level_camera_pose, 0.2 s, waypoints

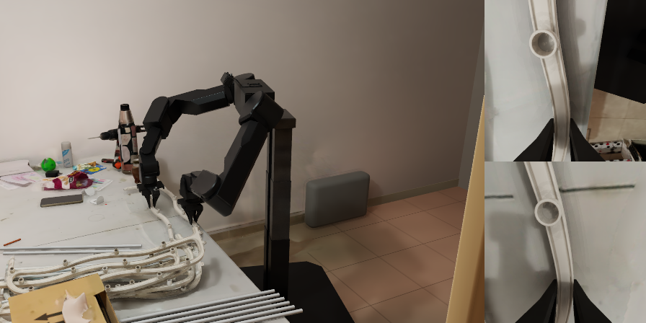R -374 880 1885, 0 100 -1, -93 0 -38, 15. L -191 882 1745, 0 100 0, 88 0 48, 15. Base. Camera 910, 0 34 94, 100 0 0
R407720721500600499407500462015 L452720686500600500588500548015 B500500500

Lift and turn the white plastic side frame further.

R406722721499600500407499462000 L452722686499600500588500547000
